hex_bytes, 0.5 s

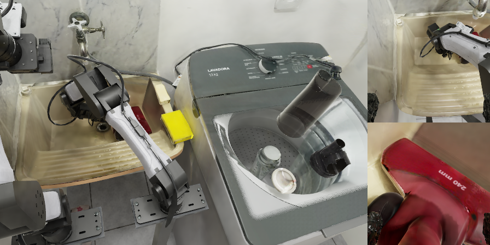R -146 831 680, 67 61 42, 74 -49 -46, 93. L -284 391 433, -13 81 57, 98 0 22, 94. Camera 921, 11 77 63, 99 -14 0

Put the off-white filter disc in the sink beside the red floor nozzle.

76887E5668536F9837001800800800800800800000
